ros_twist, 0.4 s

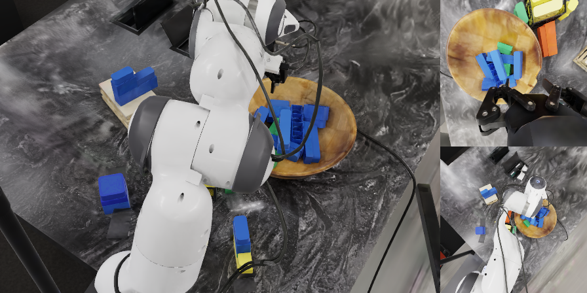R 636 73 171, 0 0 -100, -6 100 0, 87. Camera -258 -250 1070, 58 27 -77, 43 -90 0

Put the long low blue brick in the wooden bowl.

twist: {linear: {x: 0.000, y: 0.000, z: -0.001}, angular: {x: 0.00, y: 0.00, z: 0.00}}
gripper: {position: 0.088}
